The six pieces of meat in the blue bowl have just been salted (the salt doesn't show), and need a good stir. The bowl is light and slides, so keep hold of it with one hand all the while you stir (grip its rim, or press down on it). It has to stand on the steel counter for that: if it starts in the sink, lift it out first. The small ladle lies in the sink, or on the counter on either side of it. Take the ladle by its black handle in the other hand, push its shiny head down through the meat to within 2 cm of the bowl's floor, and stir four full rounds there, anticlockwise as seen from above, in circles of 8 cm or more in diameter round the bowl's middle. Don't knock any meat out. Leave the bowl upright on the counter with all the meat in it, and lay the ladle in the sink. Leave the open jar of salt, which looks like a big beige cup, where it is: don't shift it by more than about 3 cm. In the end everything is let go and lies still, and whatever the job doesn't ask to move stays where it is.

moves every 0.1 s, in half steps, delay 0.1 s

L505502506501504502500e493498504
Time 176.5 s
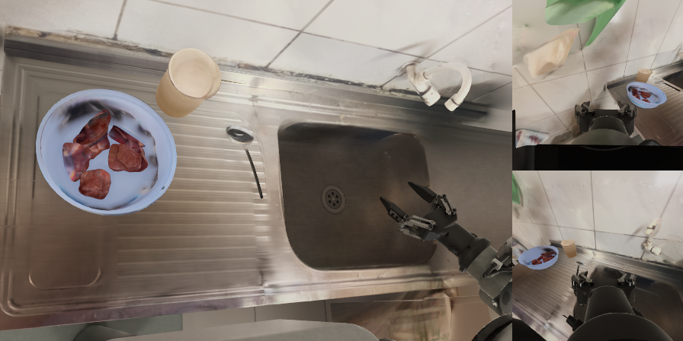C558 R664663305462558572588500547090e670627163 L441659287526557578595500468089e452630149

L522504520500514504500e475490518
L546512539499526507500e449478536
L569520554501540511500e429468558
L592530558502550512500e417460578
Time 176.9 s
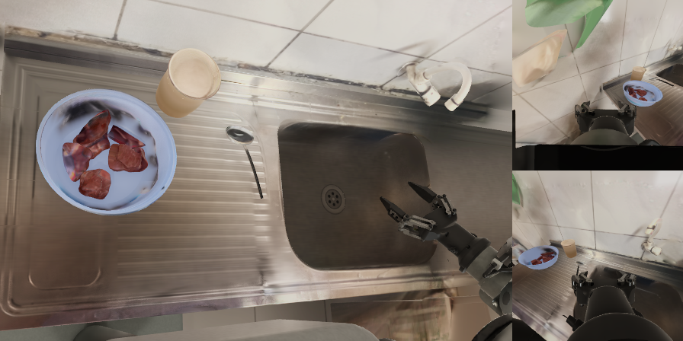C558 R664663305462558572588500547090e670627163 L450660294537557573587506452089e443626157

L613540556501560511500e410456599
L635550546500566509500e410456620
L647560531500570509500e419460638
L656566508501574506500e432466646
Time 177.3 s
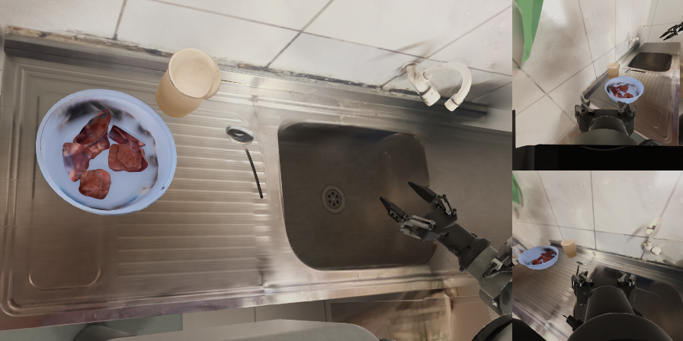C558 R664663305462558572588500547090e670627163 L473668304559559555561513421089e428619176

L656568488499574503500e446472655
L648570467497572499500e464478655
L633566452496566497500e480488646
L612558446498558496500e493496628
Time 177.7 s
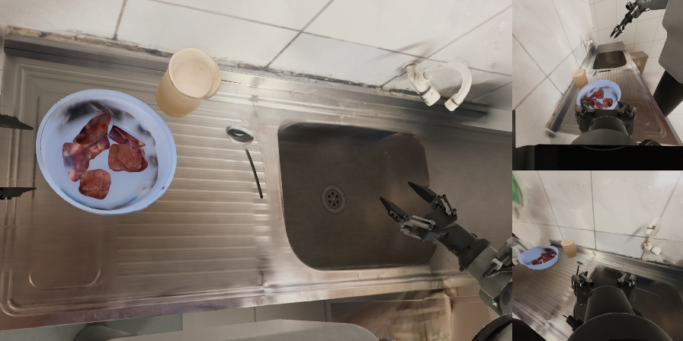C558 R664663305462558572588500547090e670627163 L505681301578560518512514402089e418613206

L589546446498550496500e502498607
L563534456496536497500e504498581
L535520472499520498500e505500547
L511510487500508500500e502500517
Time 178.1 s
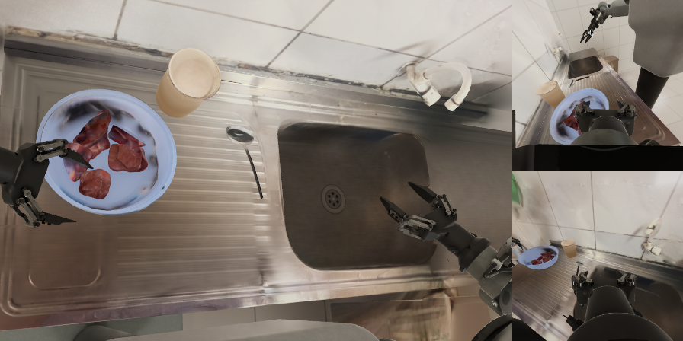C558 R664663305462558572588500547090e670627163 L522689290581558491480513403089e418613226

hold
hold
hold
hold
L506512499500500500460
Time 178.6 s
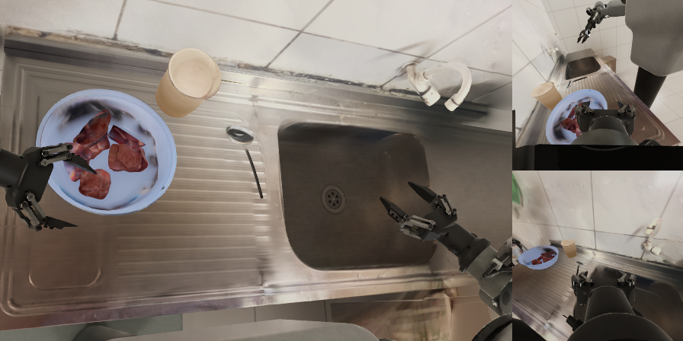C558 R664663305462558572588500547090e670627163 L522689290581558491479514403089e418613228

L510522497500500500460
L512528496500500500460
L510526497500500500476
L510522497500500500487
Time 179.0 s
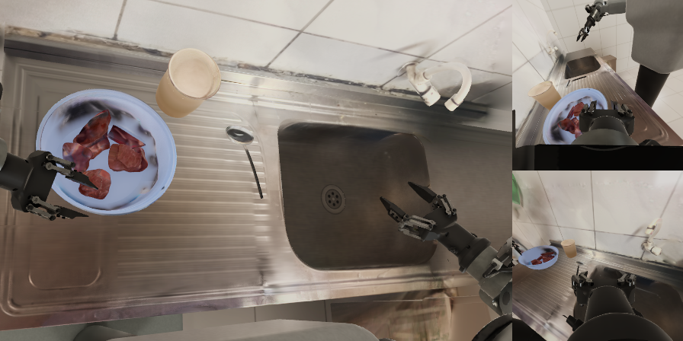C558 R664663305462558572588500547090e670627163 L525694290581558491479514403039e418614230

L510522497500500500495
L509520495
L507518496
L506516499
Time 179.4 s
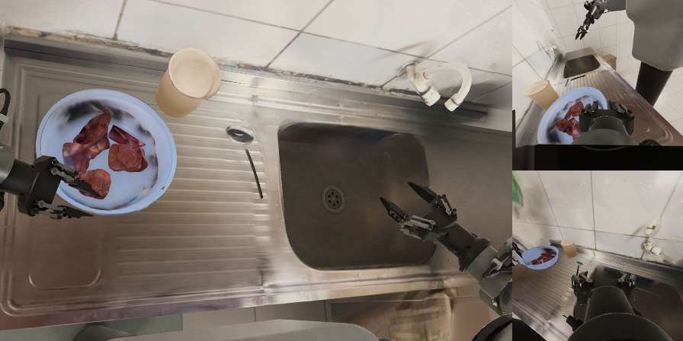C558 R664663305462558572588500547090e670627163 L527697290581558491479515403035e419614233

L506516499e502492517
L504510498e503490514
L502508499
L503508501
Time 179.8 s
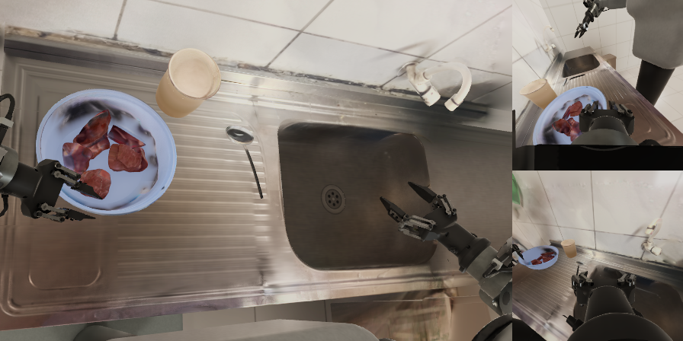C558 R664663305462558572588500547090e670627163 L528699289581558491479514403035e419613235

L504510500
L504510498
L504510498
L504510500
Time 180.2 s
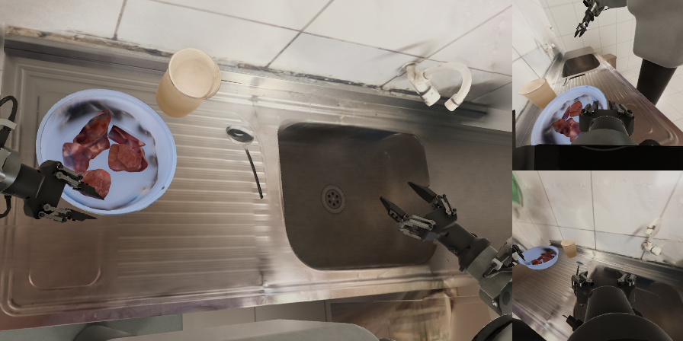C558 R664663305462558572588500547090e670627163 L528701289581558491479515403035e419614236

L504510498
L504510498
L504510498
L504510498
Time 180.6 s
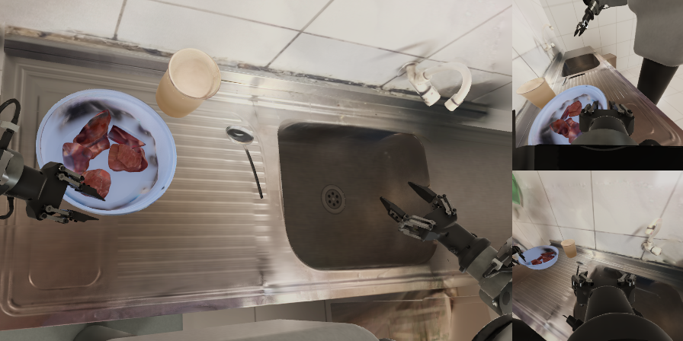C558 R664663305462558572588500547090e670627163 L529702289581558491479515403035e420614237

L502510499e503492514
L502510499e503492514
L501506502500500500466
L501502502500500500466
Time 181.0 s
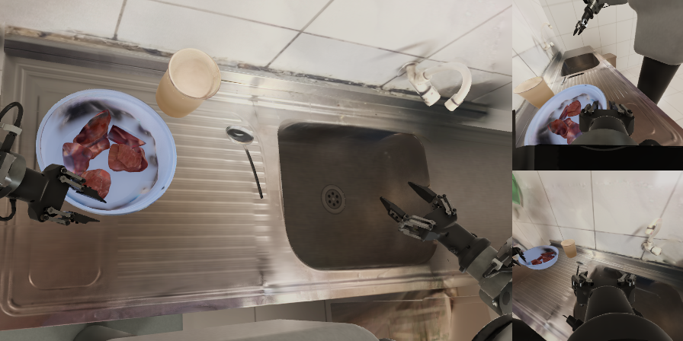C558 R664663305462558572588500547090e670627163 L530704289581558491479515403022e420613239

L500500500500500500478
hold
hold
hold
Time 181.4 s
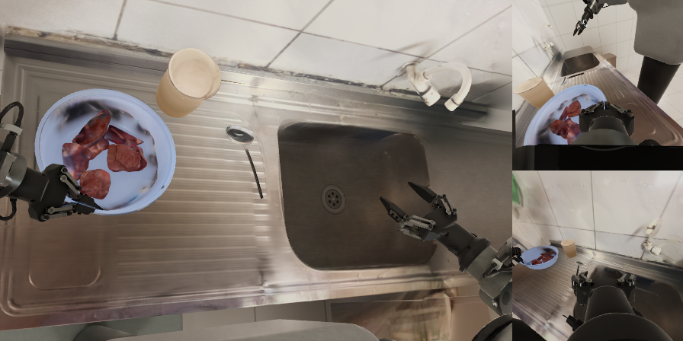C558 R664663305462558572588500547090e670627163 L530704289581558491479515403005e420613240

L498502501
L498504501
hold
hold
hold
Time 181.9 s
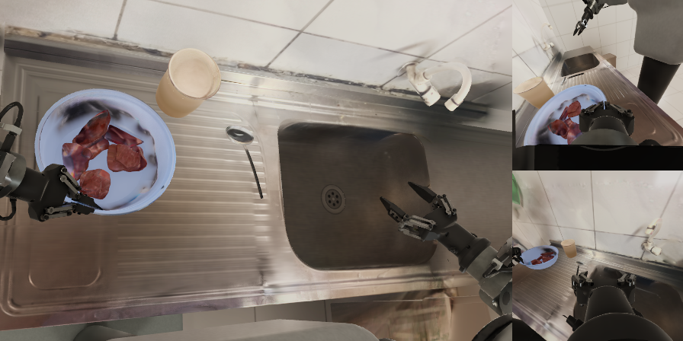C558 R664663305462558572588500547090e671627163 L530704289581557491479515403005e420613240

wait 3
R498502501499498498500e504500503
R491506509501494493500e510500511
R481512519502486487500e520500521
R467518527504478482500e531498533
R455524535505470475500e542498546
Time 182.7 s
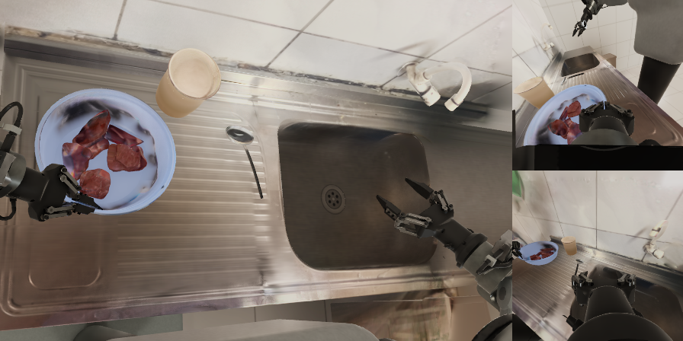C558 R662665308462560570585493552090e673627165 L530704289581557491479515403005e420613240

R442530540505462470500e549496558
R429534542507454467500e554494569
R420536542510448463500e554492578
R412540539510444459500e556490588
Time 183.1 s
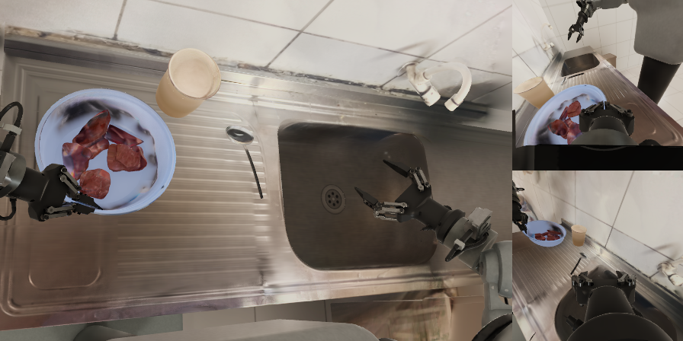C558 R651672316458567561559469574090e683626179 L530704289581557491479515403005e420613240

R406542536511438456500e555486600
R400546528512430453500e552482608
R400548521513426452500e546478614
R403550513514424450500e538476620
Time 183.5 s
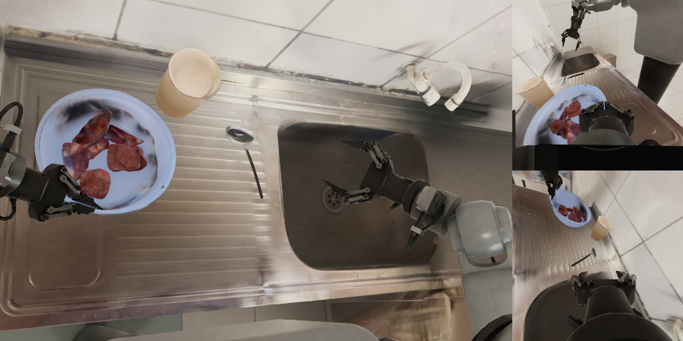C558 R634681323458577548506450586090e692623198 L530704289581557491479515403005e420613240

R407552504513420448500e531472624
R413552498514418450500e522468627
R426552496513418448500e513466627
R436552491513420448500e504464627
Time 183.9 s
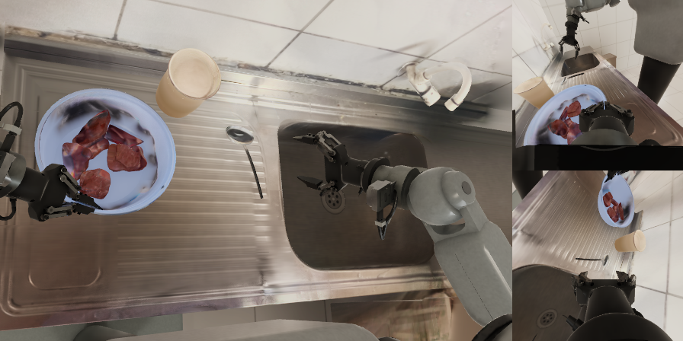C558 R619692323466588535442452566090e697617221 L530704289581557491479515403005e420613240

R446544492515418447500e495462623
R457544491511422449500e487464617
R465540494511426451500e479462610
R477528503513430452500e474460602
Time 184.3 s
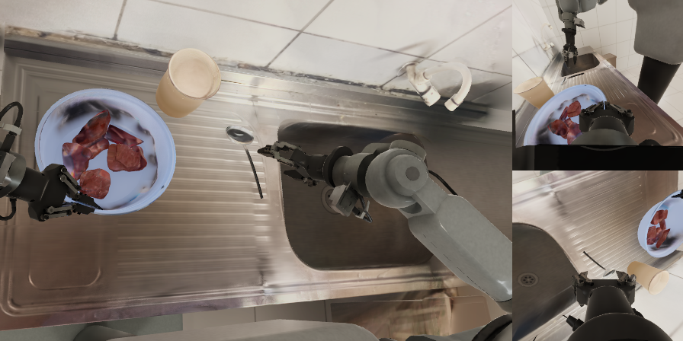C558 R612700323481594530407473524090e696611241 L530704289581557491479515403005e420613240

R483518511515436456500e471462590
R487514509513442459500e470466579
R489510510510450463500e469470570
R491506514510458468500e470474559
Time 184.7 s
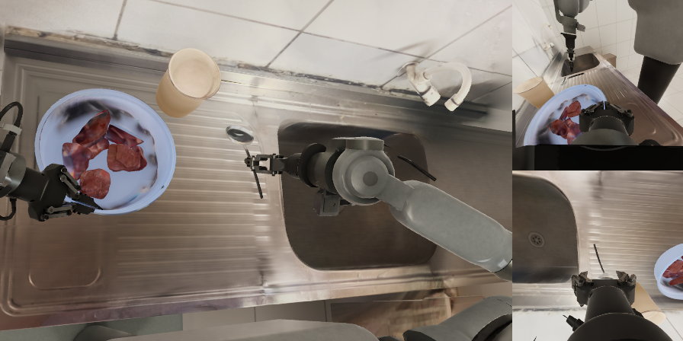C558 R610704325496594534402503480090e691604258 L530704289581557491479515403005e420613240

R492502511509466475500e475478547
R494502505506474481500e481482533
R496500505503484489500e488488520
R497500504502494495500e494494510
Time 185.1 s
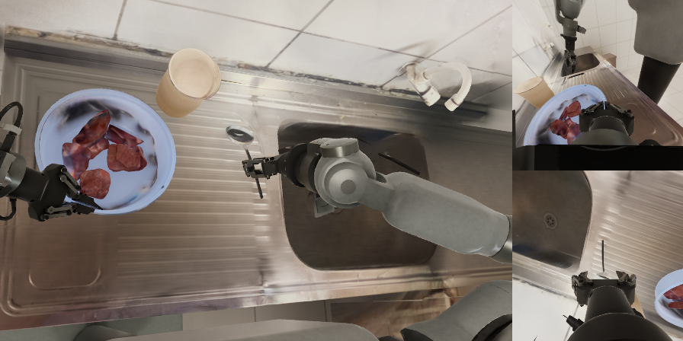C558 R609704327504592539411521460090e687601266 L530704289581557491479515403005e420613240

hold
hold
hold
hold
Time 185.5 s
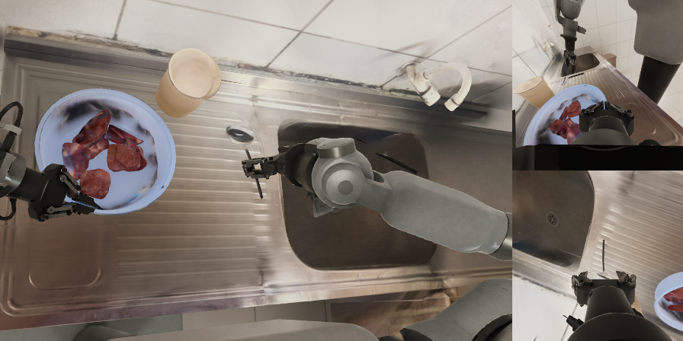C558 R609704327505592540411522460090e686600267 L530704289581557491479515403005e420613240

R499512503500500500460
R497522504500500500460
R499528503498502501460
R501526502498502501470
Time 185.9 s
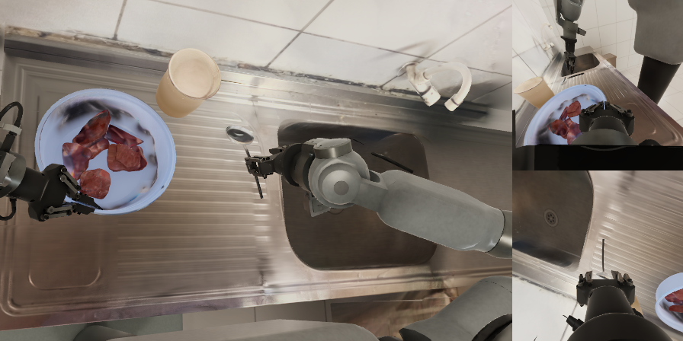C558 R609707328504592540411521460055e685601269 L530704289581557491479515403005e420613240

R502524504500500500481
R501522502499500498491e487490518
R502518499e487486518
R501512502
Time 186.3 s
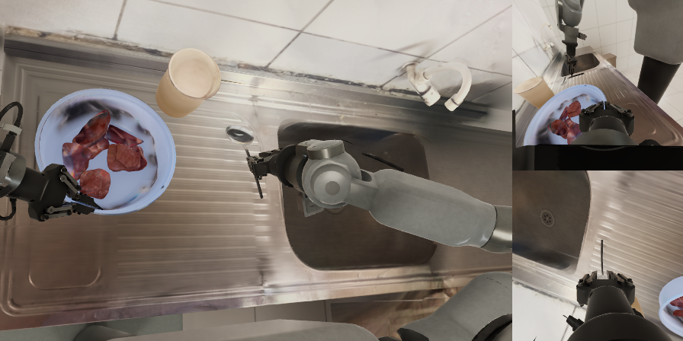C558 R609711328504592539411521461031e684601271 L530704289581557491479515403005e420613240

R502512504
R502514504
R501514502
R501514502
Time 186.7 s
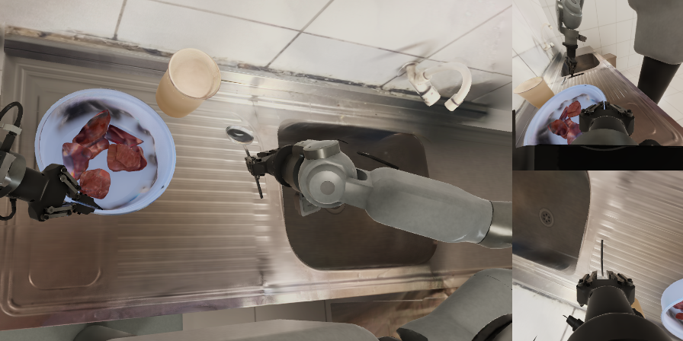C558 R609713329505592539411521461031e683600273 L530704289581557491479515403005e420613240

R503512501
R503512501
R501512502
R501512502
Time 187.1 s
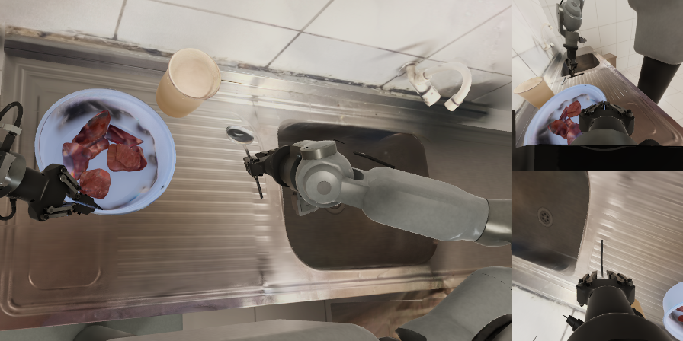C558 R609715329505592539411521460031e682601274 L530704289581557491479515403005e420613240

R503512501
R503512501e493494508
R503512501e493494508
R502508504
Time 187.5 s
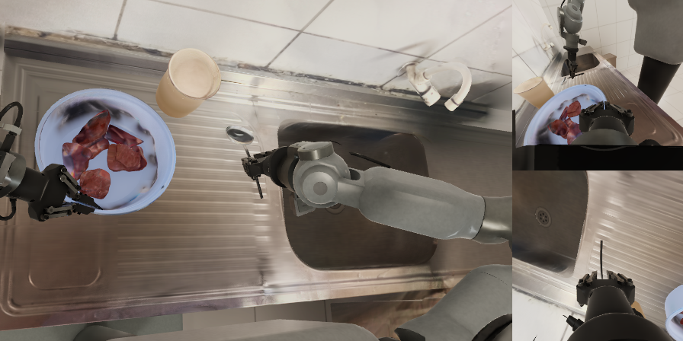C558 R609718329505592539411521460031e681601275 L530704289581557491479515403005e420613240

R500508504
R500508500
R502506499500500500469
R502504499500500500469
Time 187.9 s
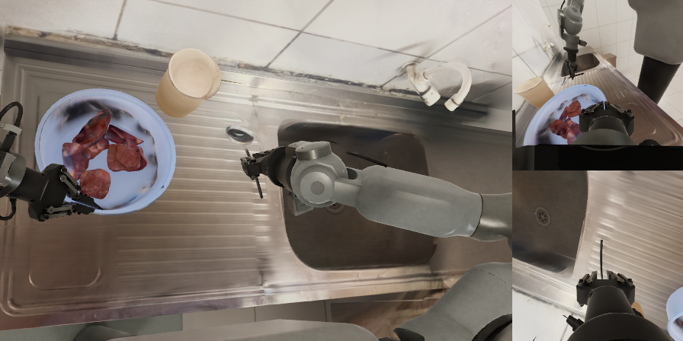C558 R609719330505592539411521460026e680601276 L530704289581557491479515403005e420613240

R502502499500500500481
hold
hold
hold
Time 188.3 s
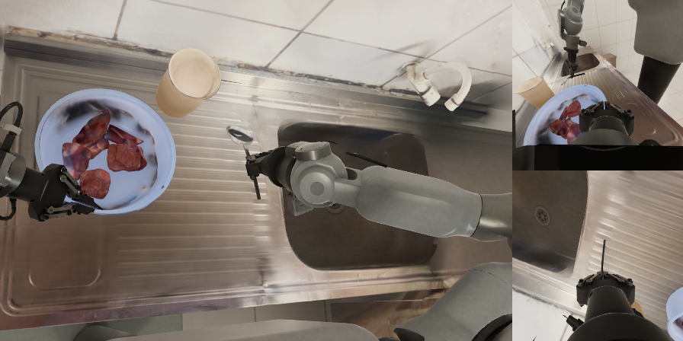C558 R609719330504592540411521460005e681600276 L530704289581557491479515403005e420613240

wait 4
R499454498
R496408497
R479398507494510505496
R470416507482522509496
R462430509480524508496
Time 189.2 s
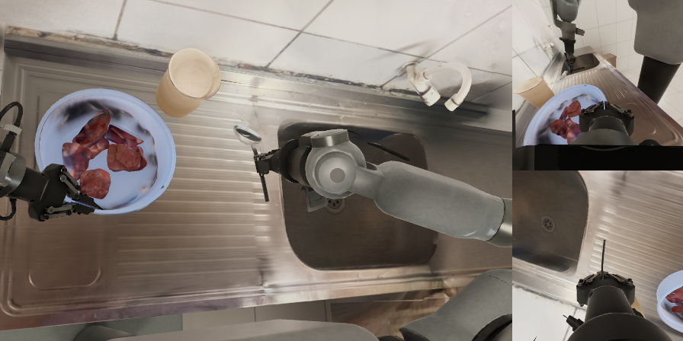C558 R607706326505595531408516465005e682595273 L530704289581557491479515403005e420613240

R457436509480522508496
R451448501478522509496e453444536
R448452500479522507496e449446536
R449456498478522505496
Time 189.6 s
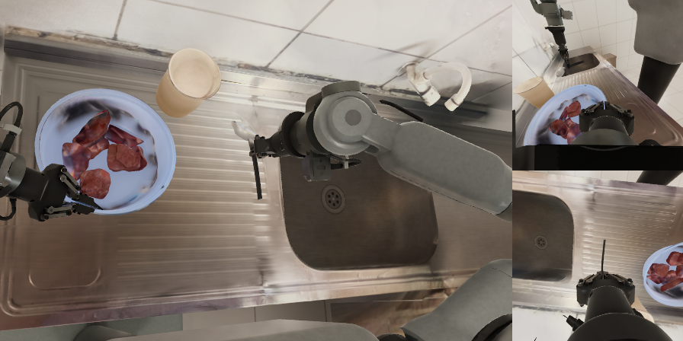C558 R599696324502599511402504481005e675587278 L530704289581557491479515403005e420613240

R446458497477522508496
R446460497477522508496
R445460495477524508496
R445460495477524508496
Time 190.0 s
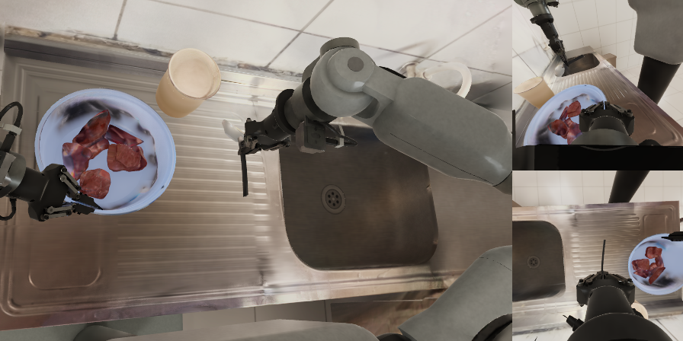C558 R587688320495599489400495501005e666580285 L530704289581557491479515403005e420613240

R447460494475522509496
R446462492475524509496
R445466490475524509496e462478518
R446466488475522509496e462478518
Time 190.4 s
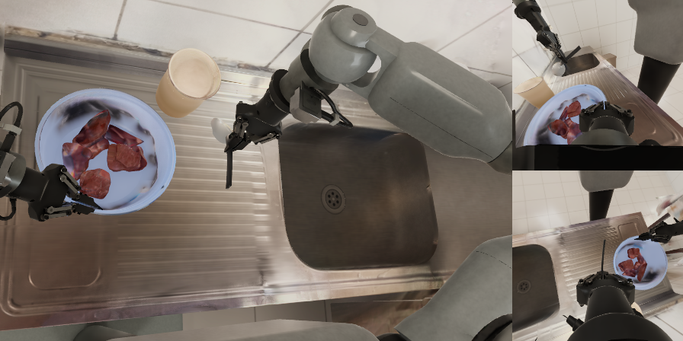C558 R578682317486595473402491519005e661578288 L530704289581557491479515403005e420613240

R451464489476522506496
R460474492480518504496
R468488494487512505496
R469492494488510504496
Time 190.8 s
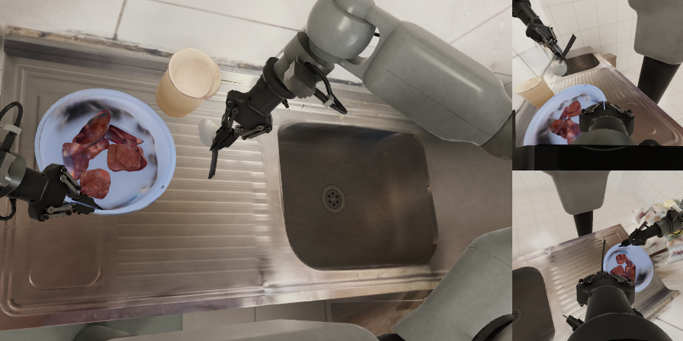C558 R569676315475588460407490536005e655576291 L530704289581557491479515403005e420613240

R469490492487512505496e478490509
R478494493492506502496e480484504
R484498495494506501496
R473496492490508503496
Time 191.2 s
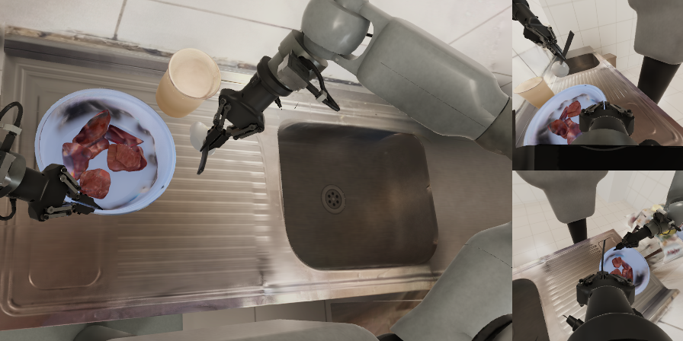C558 R565675313470585456410491543005e653576292 L530704289581557491479515403005e420613240

R470500491488510504496
R469500489487510505496
R477498494490508503496e481492508
R477500494492508502496e479488507
